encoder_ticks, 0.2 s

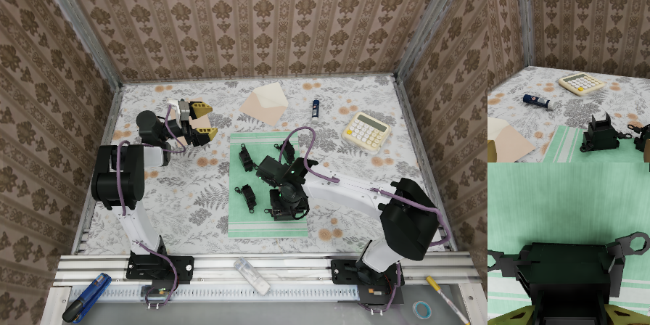R joints 54 91 63 -58 -1 49, 164 -72 73, 2 5 -100, 10 -99 -5, 31. L joints 2 109 50 72 76 -14, 400 154 205, 26 -97 5, -97 -25 3, 77. Camera -146 -2 943, 47 6 -88, 3 -100 -5
2666,3083,2762,1384,2039,2601,31,2070,3288,2617,2867,2916,1884,77

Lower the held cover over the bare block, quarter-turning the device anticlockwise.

2649,3080,2750,1392,2000,2402,0,2070,3288,2617,2867,2916,1884,78
